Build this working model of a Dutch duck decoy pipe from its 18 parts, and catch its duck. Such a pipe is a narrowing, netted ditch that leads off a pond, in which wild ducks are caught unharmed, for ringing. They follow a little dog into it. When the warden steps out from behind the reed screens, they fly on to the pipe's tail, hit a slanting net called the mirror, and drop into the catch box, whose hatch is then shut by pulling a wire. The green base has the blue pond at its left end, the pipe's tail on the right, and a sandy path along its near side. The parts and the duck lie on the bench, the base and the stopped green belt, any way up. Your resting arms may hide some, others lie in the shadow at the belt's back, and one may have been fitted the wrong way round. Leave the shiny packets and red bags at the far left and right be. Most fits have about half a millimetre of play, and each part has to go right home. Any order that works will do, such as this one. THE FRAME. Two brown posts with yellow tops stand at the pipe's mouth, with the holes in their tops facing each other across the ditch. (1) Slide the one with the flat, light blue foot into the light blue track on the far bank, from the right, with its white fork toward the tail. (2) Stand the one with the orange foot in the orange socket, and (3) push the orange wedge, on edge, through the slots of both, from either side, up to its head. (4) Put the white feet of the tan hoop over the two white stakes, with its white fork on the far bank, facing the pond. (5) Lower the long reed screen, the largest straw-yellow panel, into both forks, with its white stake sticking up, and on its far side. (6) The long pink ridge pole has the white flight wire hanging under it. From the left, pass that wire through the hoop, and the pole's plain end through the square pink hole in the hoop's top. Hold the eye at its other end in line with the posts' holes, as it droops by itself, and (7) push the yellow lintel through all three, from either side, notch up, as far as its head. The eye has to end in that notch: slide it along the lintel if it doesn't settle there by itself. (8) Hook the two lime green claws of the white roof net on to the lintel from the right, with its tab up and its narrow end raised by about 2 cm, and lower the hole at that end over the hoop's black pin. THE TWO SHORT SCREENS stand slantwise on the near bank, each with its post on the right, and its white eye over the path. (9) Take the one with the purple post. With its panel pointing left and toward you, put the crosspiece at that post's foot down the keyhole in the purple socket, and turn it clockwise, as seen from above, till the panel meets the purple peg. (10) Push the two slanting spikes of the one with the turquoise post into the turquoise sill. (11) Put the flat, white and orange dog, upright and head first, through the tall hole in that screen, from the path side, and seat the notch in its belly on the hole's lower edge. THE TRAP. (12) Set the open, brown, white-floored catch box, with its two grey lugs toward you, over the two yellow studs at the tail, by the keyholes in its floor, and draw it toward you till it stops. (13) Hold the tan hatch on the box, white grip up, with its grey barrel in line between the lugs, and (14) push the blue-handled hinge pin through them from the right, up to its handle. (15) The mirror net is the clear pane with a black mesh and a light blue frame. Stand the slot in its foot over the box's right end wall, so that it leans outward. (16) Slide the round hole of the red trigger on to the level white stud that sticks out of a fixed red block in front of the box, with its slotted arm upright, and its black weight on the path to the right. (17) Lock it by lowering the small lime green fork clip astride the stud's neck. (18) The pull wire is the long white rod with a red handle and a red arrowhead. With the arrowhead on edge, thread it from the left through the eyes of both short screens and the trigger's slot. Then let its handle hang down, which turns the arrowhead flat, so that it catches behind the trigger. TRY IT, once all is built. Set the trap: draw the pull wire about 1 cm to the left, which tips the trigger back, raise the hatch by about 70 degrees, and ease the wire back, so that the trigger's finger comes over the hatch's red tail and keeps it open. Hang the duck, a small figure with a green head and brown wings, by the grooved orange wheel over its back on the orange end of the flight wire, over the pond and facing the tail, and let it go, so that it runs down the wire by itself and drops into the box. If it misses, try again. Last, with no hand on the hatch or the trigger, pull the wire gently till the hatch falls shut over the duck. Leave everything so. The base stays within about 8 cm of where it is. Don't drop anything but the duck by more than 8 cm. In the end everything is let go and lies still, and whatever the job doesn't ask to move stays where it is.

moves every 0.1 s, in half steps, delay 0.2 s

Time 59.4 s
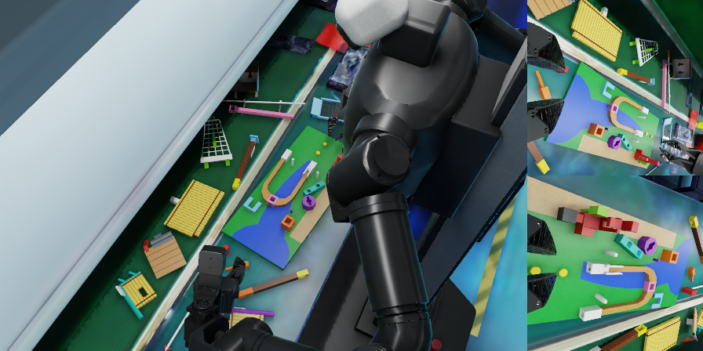C556 R541802487451571449415475546019e641725484 L472773376513557581599500484030e537700297

R448488546539500495500
R446488545539500495500
R444488545539500495500
R442488547539500495500
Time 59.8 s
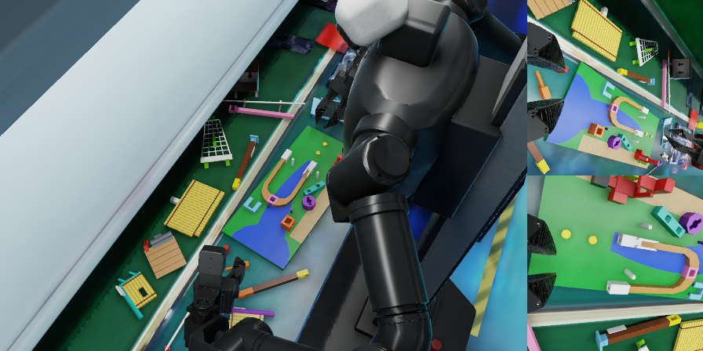C556 R532801498455585473414467538019e638728484 L472773376513557581599500484030e537700297

R442488545537500495500
R462490523520500498500
R460490523520500498500
R454492542531500493500
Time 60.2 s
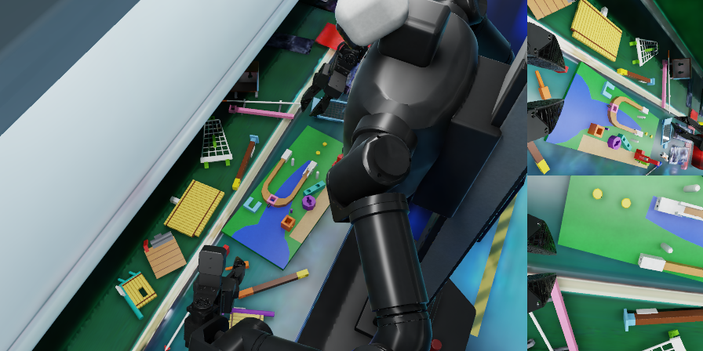C556 R522800508459591496412462530019e631734486 L472773376513557581599500484030e537700297

R460490525522500496500
R460492525522500496500
R456492540531502491500
R462492527520500496500
